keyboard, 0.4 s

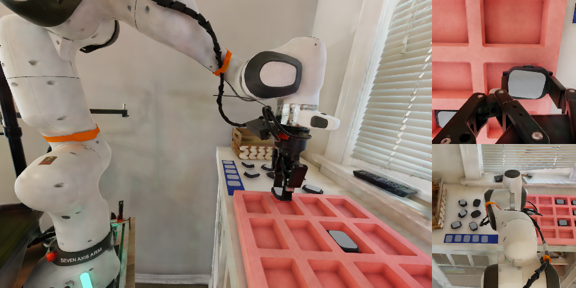R 188 218 402, 0 100 -1, -3 1 100, 52. Camera 286, 2 26 97, 100 -7 0

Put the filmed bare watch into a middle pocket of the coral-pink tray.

> d3 f2 s9 e1 x40
